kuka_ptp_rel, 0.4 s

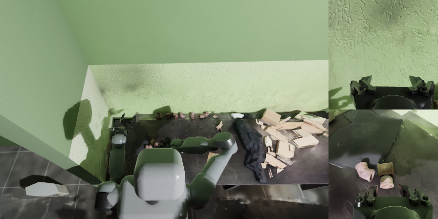R joints 17 50 -94 103 89 -14 19, 451 -14 51, 35 46 -82, 78 -63 -2, 50. L joints 54 -80 -30 -97 -5 30 8, 653 219 219, 95 -13 -28, -14 -99 -1, 89. Camera -87 -47 1479, 53 -1 -85, -2 -100 1

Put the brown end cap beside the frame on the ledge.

R: PTP_REL {A1 -2.85, A2 3.84, A3 0.32, A4 -5.25, A5 -0.19, A6 1.46, A7 -0.84}
R: GRIP(48.9)
